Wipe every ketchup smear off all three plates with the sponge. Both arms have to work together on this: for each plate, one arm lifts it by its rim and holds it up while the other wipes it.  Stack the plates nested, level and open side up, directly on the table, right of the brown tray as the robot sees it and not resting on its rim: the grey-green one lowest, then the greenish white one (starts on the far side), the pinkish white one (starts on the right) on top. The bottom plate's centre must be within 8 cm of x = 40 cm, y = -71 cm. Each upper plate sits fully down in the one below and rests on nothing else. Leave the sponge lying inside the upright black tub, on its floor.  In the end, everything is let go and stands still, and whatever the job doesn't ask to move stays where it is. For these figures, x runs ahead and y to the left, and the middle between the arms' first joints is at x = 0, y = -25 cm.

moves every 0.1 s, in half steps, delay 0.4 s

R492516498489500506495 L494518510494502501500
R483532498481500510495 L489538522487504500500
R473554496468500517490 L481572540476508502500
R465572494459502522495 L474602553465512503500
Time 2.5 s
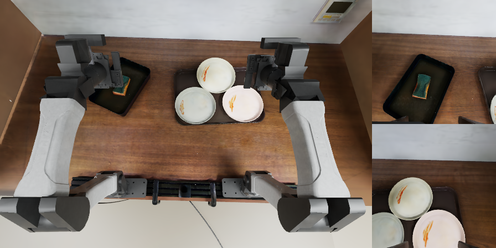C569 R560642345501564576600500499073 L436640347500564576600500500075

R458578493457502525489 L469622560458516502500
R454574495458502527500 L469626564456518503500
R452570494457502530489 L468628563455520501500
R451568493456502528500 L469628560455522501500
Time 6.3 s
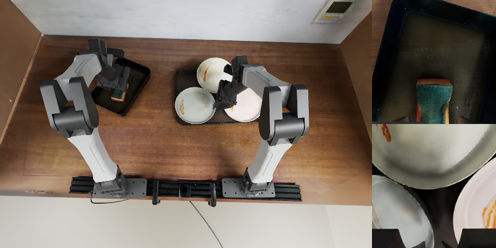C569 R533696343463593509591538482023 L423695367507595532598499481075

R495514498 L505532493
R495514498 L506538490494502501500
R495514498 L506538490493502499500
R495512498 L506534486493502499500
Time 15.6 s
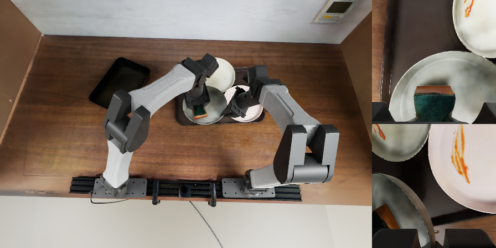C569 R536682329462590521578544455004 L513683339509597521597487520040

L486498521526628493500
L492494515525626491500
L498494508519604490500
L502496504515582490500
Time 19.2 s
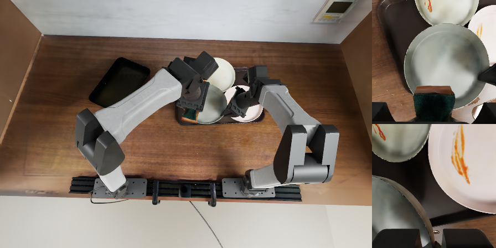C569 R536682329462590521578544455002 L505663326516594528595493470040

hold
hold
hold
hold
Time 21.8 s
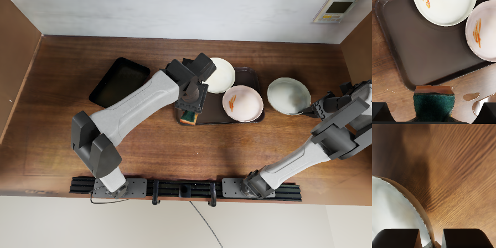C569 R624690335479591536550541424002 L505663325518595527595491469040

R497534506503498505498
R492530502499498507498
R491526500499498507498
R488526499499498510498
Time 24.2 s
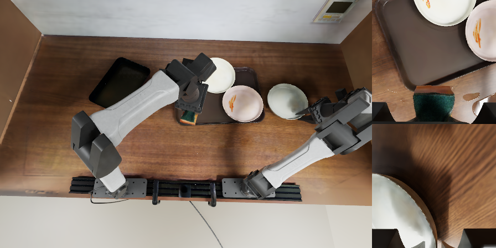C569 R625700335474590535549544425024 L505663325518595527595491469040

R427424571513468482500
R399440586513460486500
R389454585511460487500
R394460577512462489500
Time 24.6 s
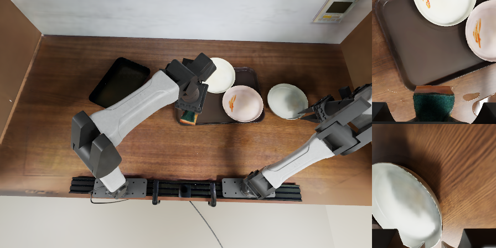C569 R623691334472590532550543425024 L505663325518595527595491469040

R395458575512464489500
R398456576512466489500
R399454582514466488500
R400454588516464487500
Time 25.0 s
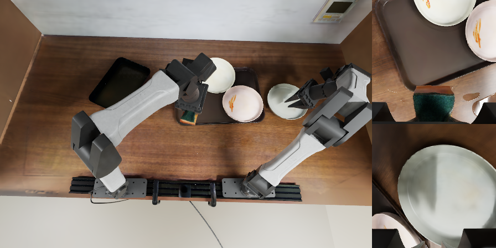C569 R604688347467590527568543440024 L505663325518595527595491469040

R399464586512466489500
R396478581507466492500
R398494573503468494500
R404500570505470493500
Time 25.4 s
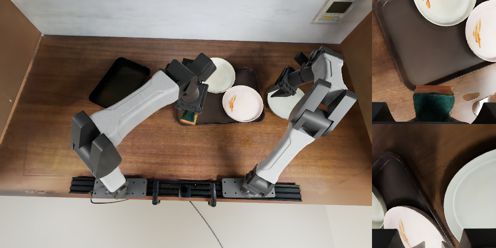C569 R587684360466591525581542459024 L505663325518595527595491469040

R419516557506478494500
R433528548506484494500
R455532531503492496500
R472530529
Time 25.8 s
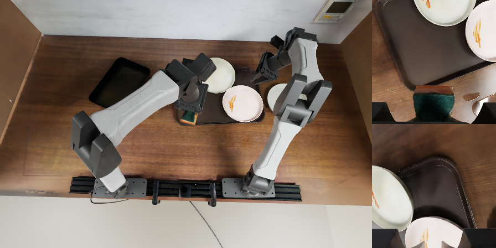C569 R570684372464591520588540476024 L505663325518595527595491469040

R485510519
R489496513
R489494508
R488494507
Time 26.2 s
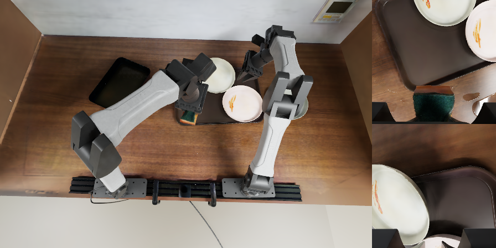C569 R561691377464592517591539484024 L505663325518595527595491469040

R489492508
R488494507
R490494507
R492494506
R497494506
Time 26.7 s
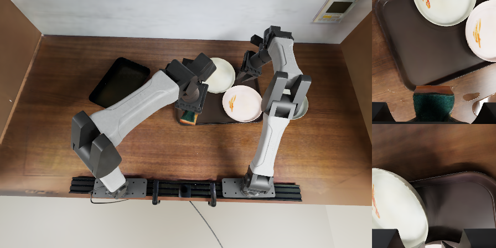C569 R561691377465592518591538483024 L505663325518595527595491469040

R501494506
R503494505
R502496504
hold
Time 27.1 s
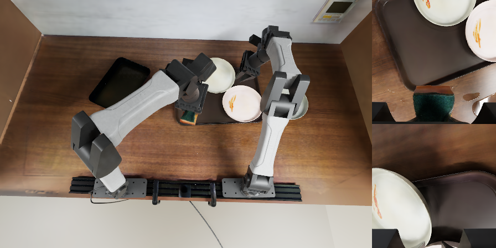C569 R560691377464592518591538483024 L505663325518595527595491469040

hold
hold
R496510505502500504500
R490518510506500506500
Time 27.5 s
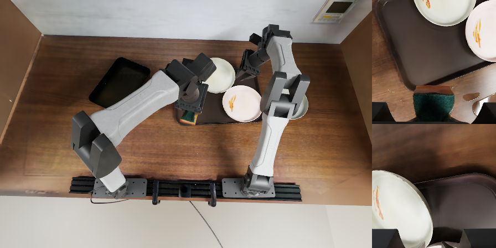C569 R560691378465592519591538483024 L505663325518595527595491469040

R484528509503498505500
R478536493495498507500
R478534485490498507500
R477536483490500507500
R480534484491500505500
R481532485491500505500
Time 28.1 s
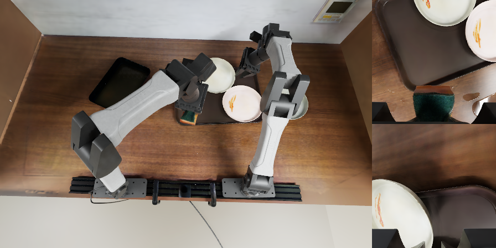C569 R560692383465590525591539486024 L505663325518595527595491469039

R479530486491500505500
R481532485491500505500
R483530484491500505500
R486528483491500505500
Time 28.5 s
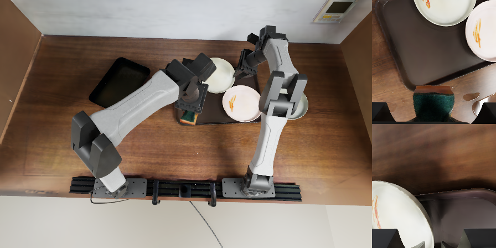C569 R558695383465590525591539486024 L505663325518595527595491469039

R488526482491500505500
R488524482491500505490
R488524482491498505490
R490522481491498505500
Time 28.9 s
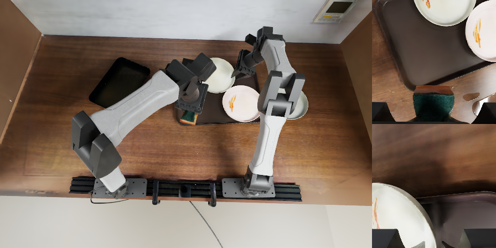C569 R557696384464590525591540486024 L505663325518595527595491469039

R490520481491498505500
R490518481491498505500
R489516483493498504500
R491516482493498504500
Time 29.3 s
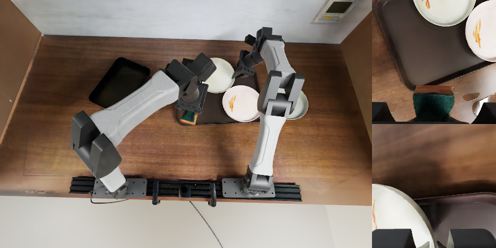C569 R557697384464590524591540485015 L505663325518595527595491469039

R493510488495498503500
R495504496
hold
hold
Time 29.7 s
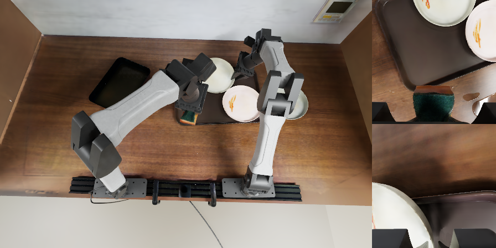C569 R556699382463590522590540485014 L505663325518595527595491469039

hold
hold
R502498499500500500486
R500498500500500500486
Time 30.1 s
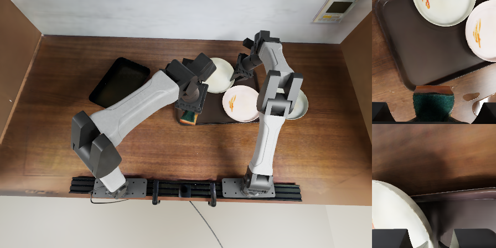C569 R555700382462590521590541484014 L505663325518595527595491469039

hold
hold
R503476501
R503454501
R498422496
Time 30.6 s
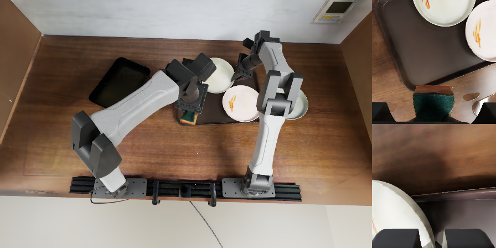C569 R555700382462590521590541485003 L505663325518595527595491469039

R495396496508502498497
R483404457507504501497
R471402429512506501497
R462414400510508501497
R455434388505510504497
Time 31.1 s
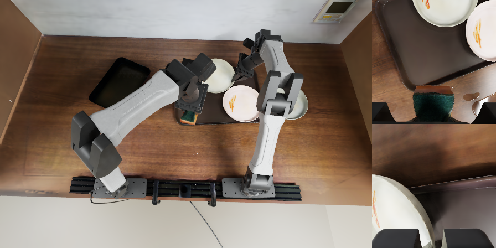C569 R554697377461591513589541481003 L505663325518595527595491469039

R454454381501510506497
R453464380497512506497
R457462394499512507497
R461460410502510508497
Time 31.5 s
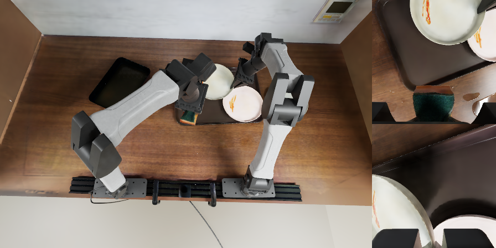C569 R549688360461591513589541480003 L505663325518595527595491469039

R469464437506510506497
R475468454506508506497
R482474480507508505497
R488476495509506504497
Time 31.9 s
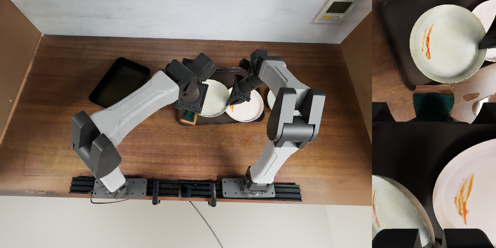C569 R542686339460591508588541475003 L505663325518595527595491469039

R492476506510506506497
R492476506510504506497
R493476508509504504497
R495478507511504503497
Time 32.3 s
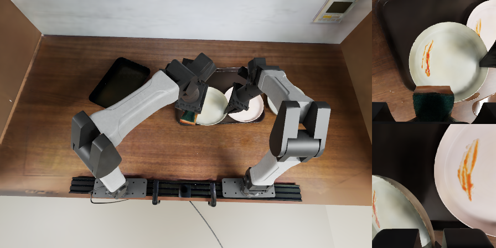C569 R540685332460591508587541472003 L505663325518595527595491469039

R495480507509502504497
R496488502
hold
hold
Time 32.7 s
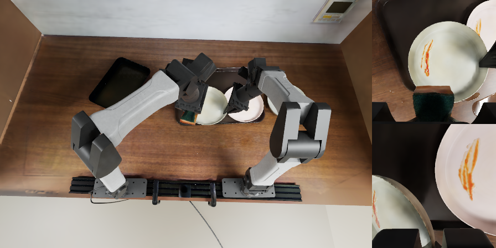C569 R539684333459591510586542472003 L505663325518595527595491469039

hold
hold
hold
L509506518496494502500
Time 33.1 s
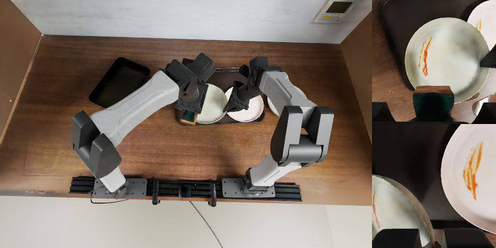C569 R539682333458590512586544473003 L505663325518595527595491469039

L518510533495488503500
L537520564489476506500
L546534586486468508500
L545556583485460506500
L537568569488456502500
L523566538490458499500
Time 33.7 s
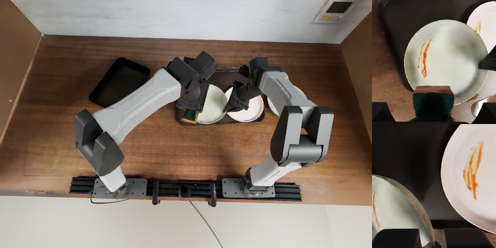C569 R539682333458590512585544473003 L507662328516595526596492472039

L513562520491462496500
L506558508493468495500
L497566495490470499500
L492550498494492501500
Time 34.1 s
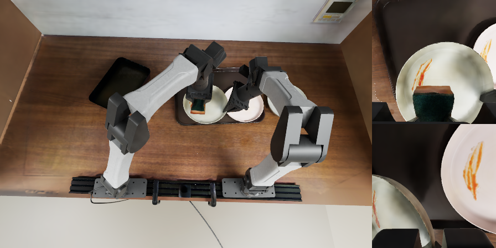C569 R539682333458590512585544473003 L513671338510597521599492491039

L491528505500510500500
L492516518510546497500
L488514525516576496500
L492508527521606493500
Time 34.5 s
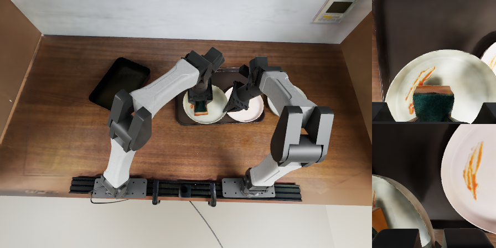C569 R539682333458590512585544473003 L514679339510597521599490503039

L497502529525624491500
L505498522524628489500
L511498517523626488500
L512498509517604489500
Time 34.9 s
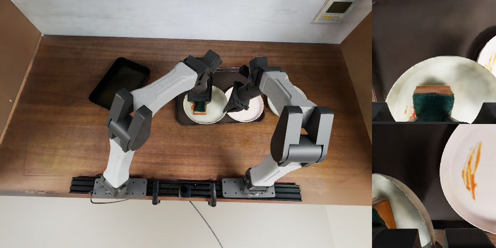C569 R539682333458590512586544473003 L515682343518595525597487481039

L513500507514582488500
L507502505505540493500
L501506506501506497500
L489508501491462505500
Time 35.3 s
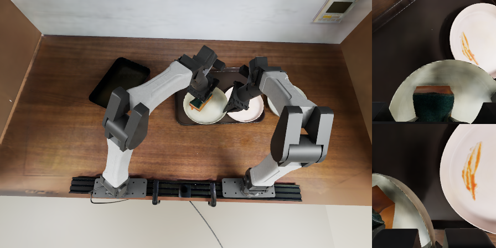C569 R539682333458590512586544473003 L517681347539590518565486425039

L478512493483428511500
L471512479475396516500
L469512467469376519500
L480504463467372515500
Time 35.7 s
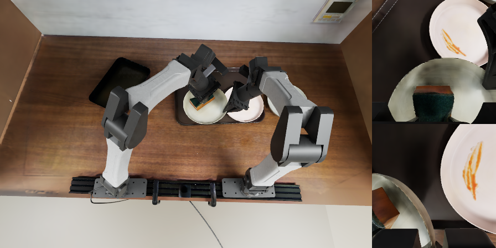C569 R539682333458590512586544473003 L517681347544589515555486418039

L496498463470376512500
L509494475479398507500
L519490492488420504500
L516496505497462499500
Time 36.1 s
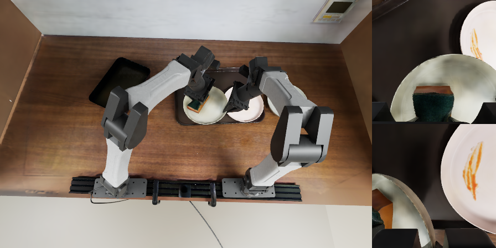C569 R539682333458590512586544473004 L512682343526595519590484460039

L515502515505496497500
L509508525516540496500
L503512530522572495500
L497516529527602495500
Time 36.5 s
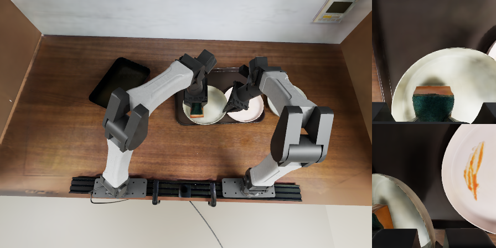C569 R539682333457590512586545474004 L512681339514598517599485501039

L501514522528622494500
L503504523530624488500
L507498521528622485500
L508498511522600486500
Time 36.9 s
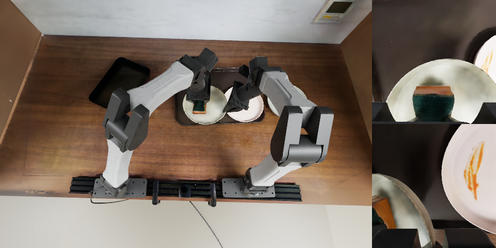C569 R539682333458590512586544473004 L516682344525594524595481475039

L511498508517580486500
L507482505509542495500
L502468504502512504500
L497446506498486513500
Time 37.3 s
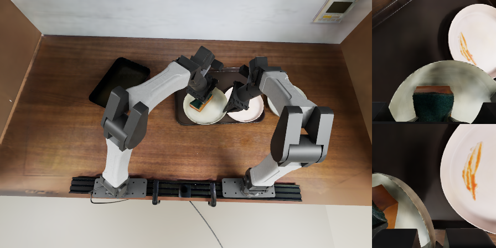C569 R539682333458590512586544473004 L517682347543589516565482426039

L498434513499472514500
L490438507499460519500
L485452492497456520500
L470472462497452520500
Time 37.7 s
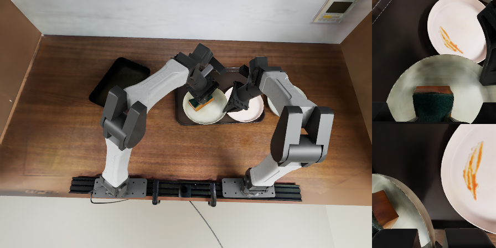C569 R539682333457590512585545473003 L516677345544589510554483417039

L456478440501452515500
L447472426505452513500
L448464428507456510500
L461472448506462508500
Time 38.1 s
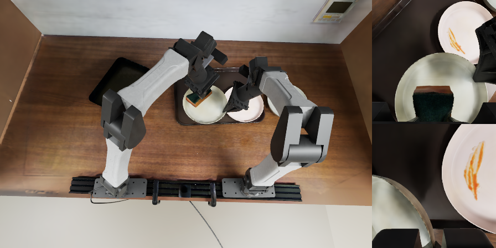C569 R538682333457589512585545473003 L513668343533593515569486429039

L468486462504470507500
L480500479501478506500
L487506489501486506500
L494504494500492504500
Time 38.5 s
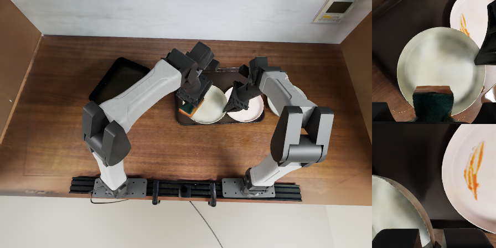C569 R538682333457589512585545473003 L504662331525594522583491444039

L497502495
L498502496
L498502496
L498500496
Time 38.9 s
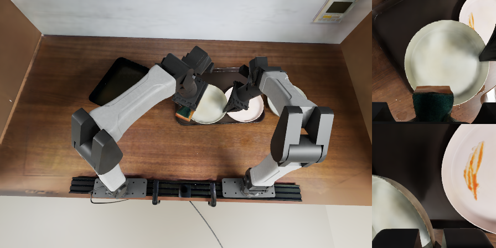C569 R539682333457590512585544473003 L502662329522595524587493451039

L496500497
hold
hold
hold
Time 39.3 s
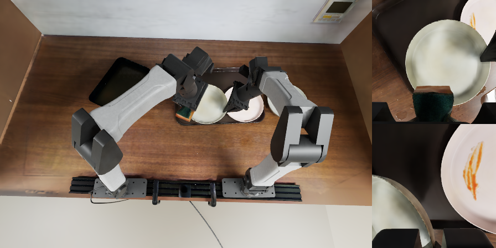C569 R539682333458590512586544473003 L502662328521595525588493452039

hold
R519500501499506498497
R539500502499512498497
R573500501498520496497
R600500501497526495497
R620502499496528493497
R627502500498528492497
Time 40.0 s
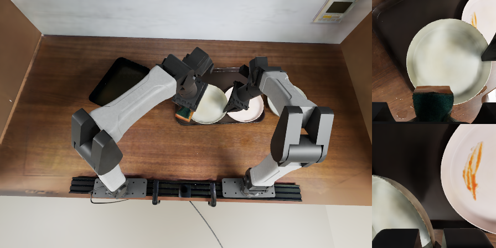C569 R540682333458590513585544471003 L502662328520595525588494452039

R633502503499528494497
R634506505498528492497
R635512502494528494497
R633518499493528495497
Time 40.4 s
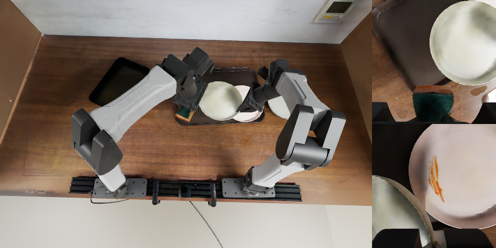C569 R555682333462591518580542457003 L502662328520595525588494452039

R632518497491528496497
R632518497491528496497
R632520497492528498497
R634522496494526497497
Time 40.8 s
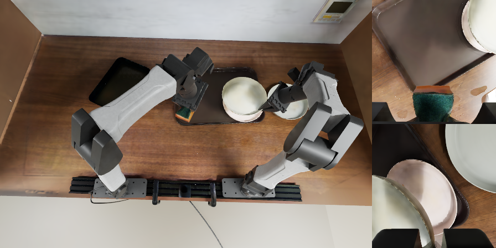C569 R581680335471592526570539440003 L502662328520595525588494452039

R631528495492522498497
R629532494493518499497
R611544495494508501497
R596552494
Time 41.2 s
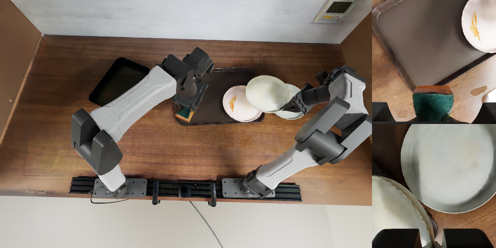C569 R604681335479593529558535427003 L502662328520595525588494452039

R560560493495496503497
R533564494496496502497
R511560492497496504497
R505558493
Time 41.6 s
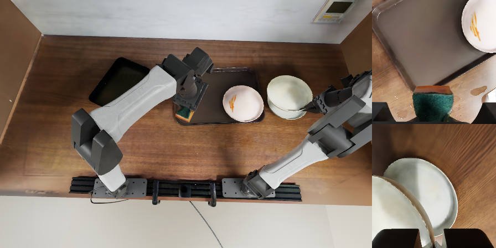C569 R623684336484594529551533421003 L502662328520595525588494452039

R497552486495496507497
R492550481492498511497
R491544482492498511497
R492542481493498508497
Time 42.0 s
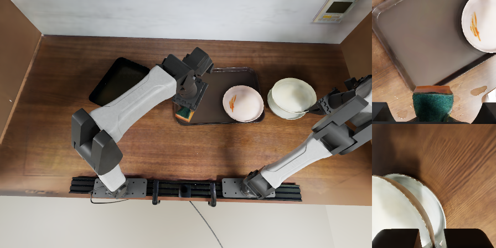C569 R628688337486594530553533422003 L502662328520595525588494452039

R492540481493498508497
R491538482493498508497
R494532485493500508535
R497520490496500505535
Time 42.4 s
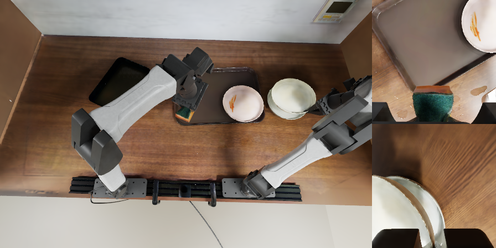C569 R628689337485594530553533422003 L502662328520595525588494452039

R501508493496504500528
R501502493495510498506
R502508495492514498500
R504510495491518496500
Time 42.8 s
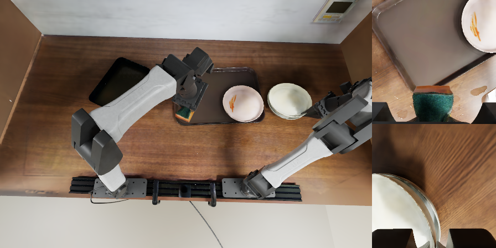C569 R627694335482595527552533421031 L502662328520595525588494452039

R505516497493516495500
R504522498494512497500
R504522498496508497500
R502522499496506497500
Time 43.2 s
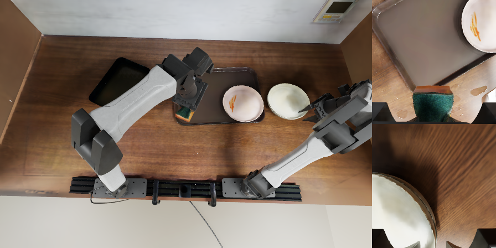C569 R627696334482595526550531419038 L502662328520595525588494452039

R499516498495506498500
R498510496496506500500
R501506497496504500500
R500504500
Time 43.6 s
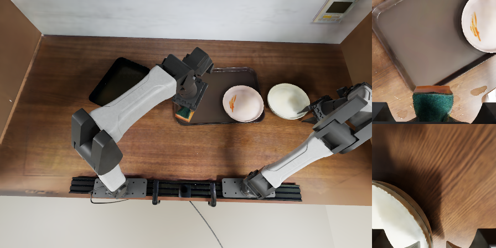C569 R628700334485595526548530418038 L502662328520595525588494452039

hold
hold
hold
hold
